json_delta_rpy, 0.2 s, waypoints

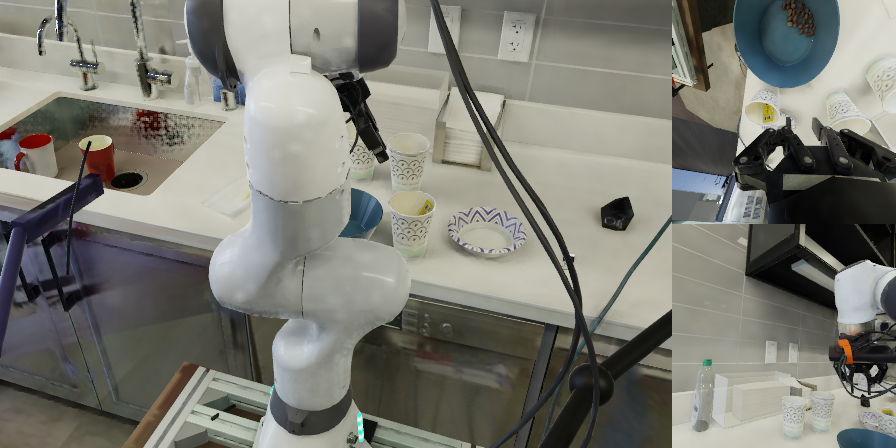R 465 35 175, 10 -46 -88, 93 36 -9, 41. Camera -589 -246 790, 76 27 -58, 33 -94 -1

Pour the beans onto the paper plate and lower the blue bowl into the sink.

{"arm": {"position": {"x": 23.5, "y": 43.0, "z": -19.6}, "rotation": {"roll": 7.7, "pitch": 12.7, "yaw": -4.2}}}
